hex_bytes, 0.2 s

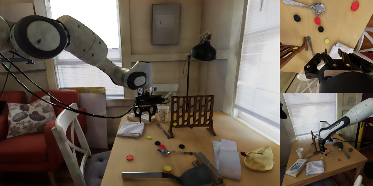R 21 342 787, 0 99 14, -99 2 -14, 52. Camera 458, -1 22 98, 100 3 0

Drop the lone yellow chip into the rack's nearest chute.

7C97DA93C7CB84F73073E
